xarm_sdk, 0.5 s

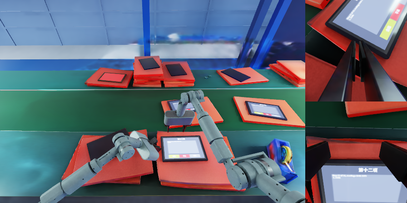R 696 -142 93, 21 1 -98, 2 -100 -1, 88. L 563 -26 86, 33 -52 -78, -84 -54 0, 5. Base. Camera 117 0 807, 77 0 -64, 0 -100 -1
right.set_servo_cartesian([695.9, -141.6, 93.0, -179.7, -11.9, 1.3])
right.set_gripper_position(845)
left.set_servo_cartesian([562.6, -26.4, 86.2, -179.8, -38.3, -57.7])
left.set_gripper_position(48)
base.move(0.0, 0.0, 0.0)

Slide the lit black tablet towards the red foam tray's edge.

right.set_servo_cartesian([700.4, -141.8, 89.2, -179.7, -11.9, 1.3])
left.set_servo_cartesian([561.8, -32.0, 82.7, -180.2, -38.3, -57.6])
left.set_gripper_position(37)
base.move(-0.1, 0.0, 0.0)
